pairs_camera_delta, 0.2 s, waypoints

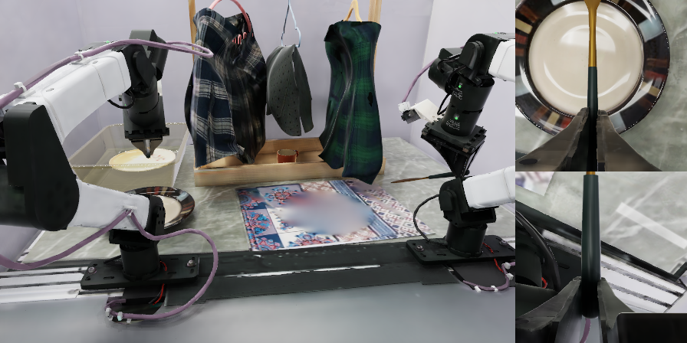R 412 -6 737, 2 73 68, 74 -47 48, 13. L -229 -51 741, -23 32 92, 96 -9 27, 7. Camera 439, 0 -92 -39

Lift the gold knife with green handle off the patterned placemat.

R: position x=-19 y=+0 z=+2 rotation rx=-3.0 ry=-9.3 rz=-2.0 grip=-13 | L: position x=-3 y=-31 z=+42 rotation rx=+4.9 ry=+5.0 rz=+1.9 grip=-7
